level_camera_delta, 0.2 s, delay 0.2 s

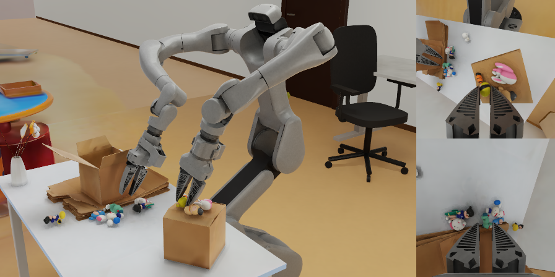R -302 808 1642, -43 89 -16, -64 -42 -64, 37. L -76 707 1370, -33 93 14, 74 35 -57, 29. Base. Camera 897, 0 34 94, 100 0 0

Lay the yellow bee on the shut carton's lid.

R488516501501502500507 L500500500500500500513
